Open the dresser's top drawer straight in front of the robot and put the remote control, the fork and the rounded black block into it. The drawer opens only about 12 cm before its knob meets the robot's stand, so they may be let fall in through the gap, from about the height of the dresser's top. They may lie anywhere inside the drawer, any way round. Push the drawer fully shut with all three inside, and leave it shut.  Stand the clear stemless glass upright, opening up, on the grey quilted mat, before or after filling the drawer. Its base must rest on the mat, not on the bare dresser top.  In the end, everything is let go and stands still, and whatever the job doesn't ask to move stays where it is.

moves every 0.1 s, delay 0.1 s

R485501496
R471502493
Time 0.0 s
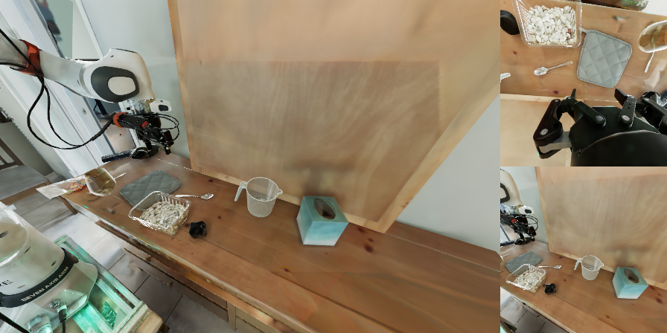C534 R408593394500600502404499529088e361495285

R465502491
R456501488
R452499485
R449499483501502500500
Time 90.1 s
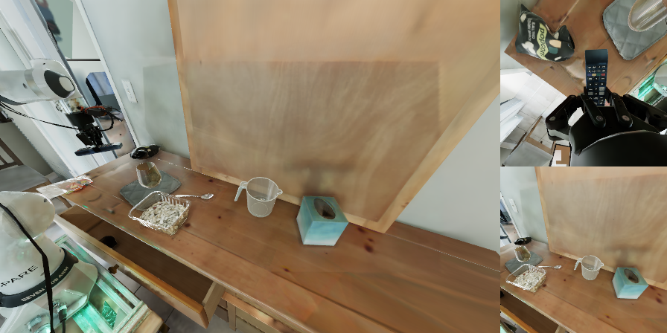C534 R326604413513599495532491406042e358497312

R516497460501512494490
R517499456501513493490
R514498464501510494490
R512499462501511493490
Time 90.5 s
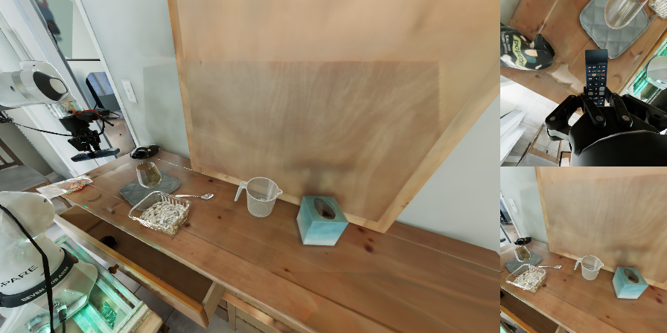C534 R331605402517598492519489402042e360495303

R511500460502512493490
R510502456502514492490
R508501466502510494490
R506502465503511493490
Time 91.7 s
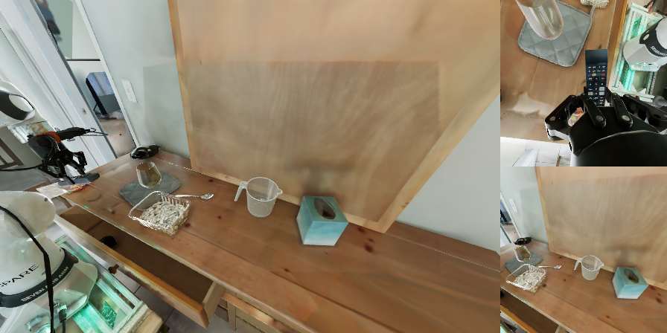C534 R335614368533594487479494402042e362496282

R492509464503513495490
R491512461503515494490
R492518465504511495490
R492523470506508496490
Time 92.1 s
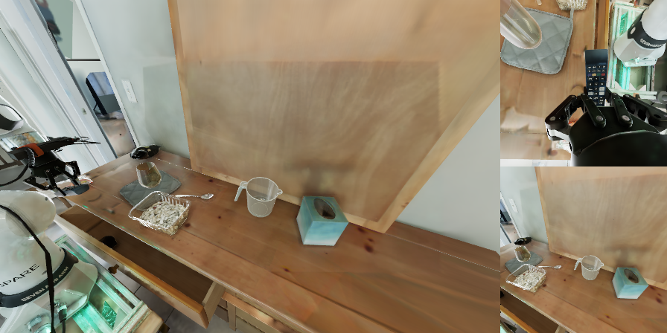C534 R335619357537592485466498406042e362497278

R492517482505504498490
R492519490506502499490
R491518496506500500490
R490519498506500500490
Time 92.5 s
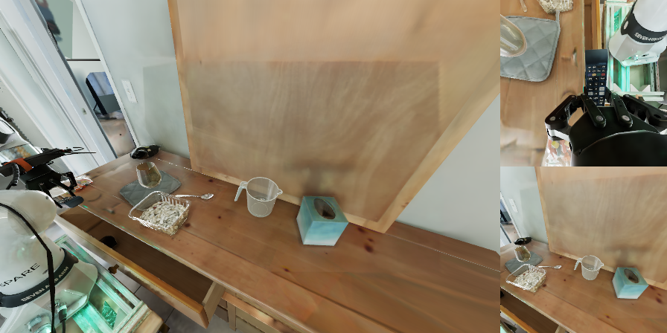C534 R336626350541590487461504408042e361497276

R490514500504499501490
R490513501503499500490
R490512503503498500490
R489512503503498500490
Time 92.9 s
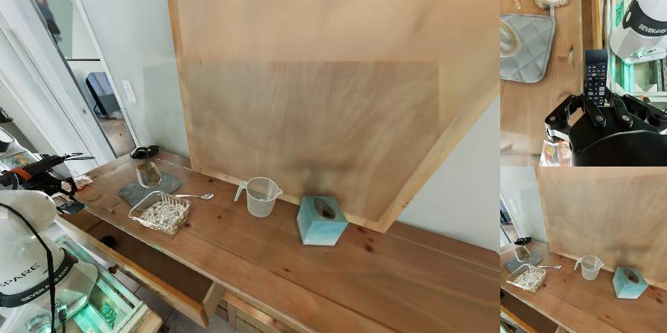C534 R336631349541590490460508409042e361497276

R490512503503498500490
R490511504
R490510504
R490510504502498500490
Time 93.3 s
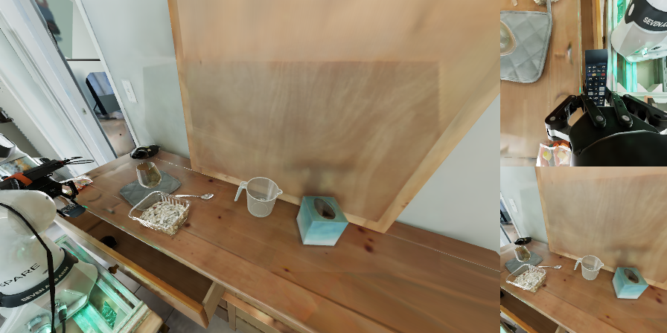C534 R336634348542590492460510409042e360497278

R490507505
R490505505
R490502506
R490501506
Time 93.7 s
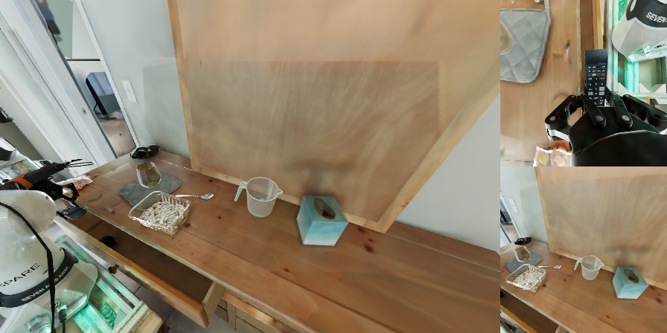C534 R336637348542590493460511409042e359496279

R490500506
R490500506
R490500505
R491499504
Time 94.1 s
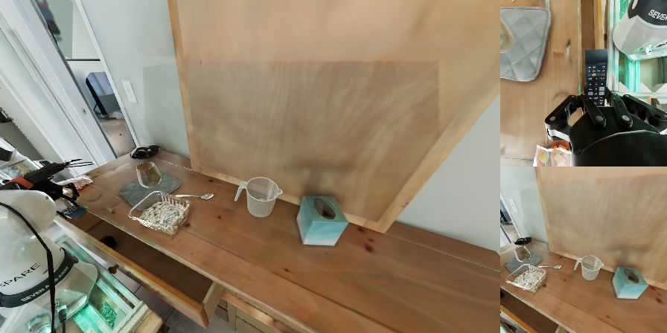C534 R335637348542591494461512409042e359496280

R493499502
R496499501
hold
hold
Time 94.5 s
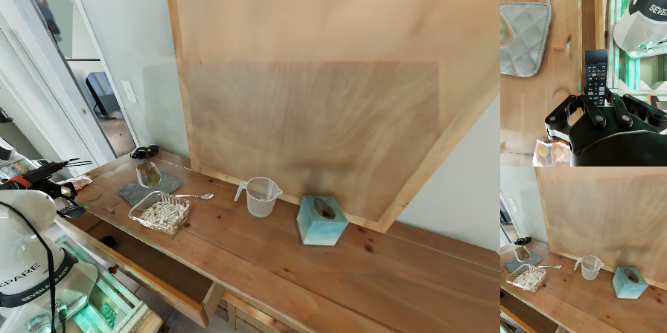C534 R333637349542591494462512408042e358496282

hold
R502499500
R502499500
R502499500
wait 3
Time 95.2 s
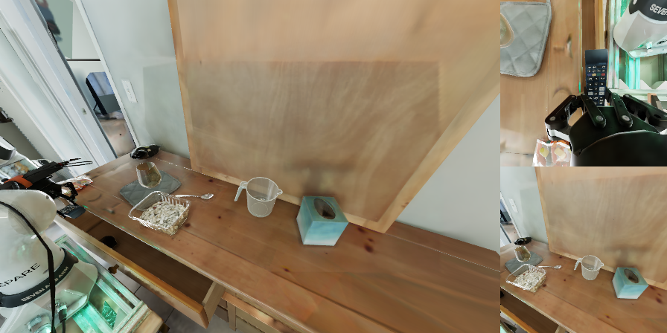C534 R333637349542591494462512408042e358496282

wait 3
R501499499500500499517
R500499499500500500517
R500499500500500500517
R500499500501500500510
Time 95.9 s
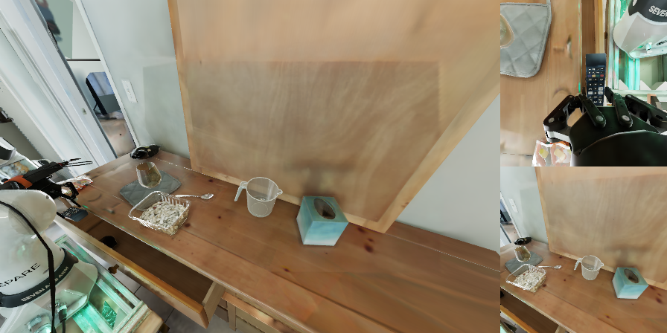C534 R333637349542590494462511408053e358496282

hold
hold
hold
hold
